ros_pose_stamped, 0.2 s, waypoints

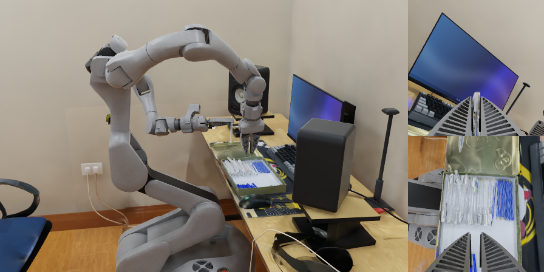R 527 -105 130, 4 25 -97, 99 9 6, 15. L 491 126 193, 96 -27 11, -28 -77 57, 11. Camera 108 -1759 819, 13 93 -34, 99 -13 0
right_pose: {position: {x: 0.5268, y: -0.1047, z: 0.1302}, orientation: {x: -0.666, y: -0.735, z: -0.105, w: 0.070}}
right_gripper: {position: 0.0146}
left_pose: {position: {x: 0.4915, y: 0.1255, z: 0.1934}, orientation: {x: 0.657, y: 0.112, z: 0.674, w: 0.319}}
left_gripper: {position: 0.0110}

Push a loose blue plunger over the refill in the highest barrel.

right_pose: {position: {x: 0.5338, y: -0.1556, z: 0.0900}, orientation: {x: -0.636, y: -0.771, z: -0.025, w: 0.023}}
right_gripper: {position: 0.0164}
left_pose: {position: {x: 0.4917, y: 0.1259, z: 0.1928}, orientation: {x: 0.657, y: 0.111, z: 0.674, w: 0.318}}
left_gripper: {position: 0.0000}
